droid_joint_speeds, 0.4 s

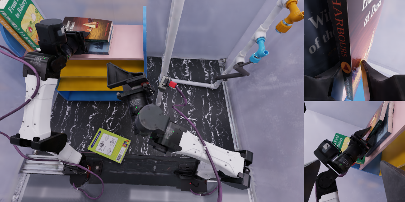R joints 71 85 93 8 54 61, 251 61 511, 95 27 17, 23 -22 -95, 96. L joints -9 100 131 -56 -13 -95, 467 235 446, 90 8 -42, 42 2 91, 27. Camera -28 -41 903, 44 0 -90, 4 -100 2

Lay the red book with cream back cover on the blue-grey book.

[0.00, 0.00, 0.00, 0.00, 0.00, 0.00, 0.02, -0.03, -0.25, -0.36, 0.09, -0.03, -0.02, 0.56]
